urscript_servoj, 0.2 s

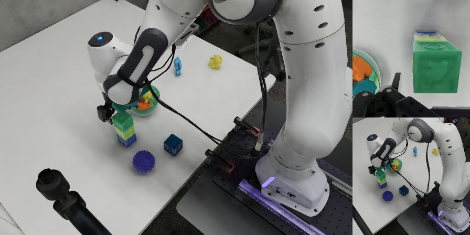R joints 5 29 11 -121 -12 150 26, 556 163 160, 2 -1 -100, 1 100 -1, 87. Camera 2 508 955, 39 -47 -79, -77 -64 0
servoj([0.0954, 0.5134, 0.1848, -2.1143, -0.2056, 2.6243, 0.4496])
rq_move(1)

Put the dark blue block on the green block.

servoj([0.0297, 0.3407, 0.2261, -2.3185, -0.1551, 2.6438, 0.3881])
